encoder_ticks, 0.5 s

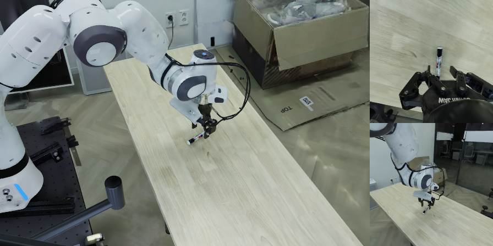R joints -7 49 12 -102 -18 148 0, 636 59 26, -1 0 -100, -29 96 0, 66. Camera 177 -853 1045, 29 66 -69, 92 -40 0
1969,2603,2187,892,1845,3737,2044,66

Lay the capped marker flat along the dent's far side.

1972,2628,2185,921,1838,3741,2049,26
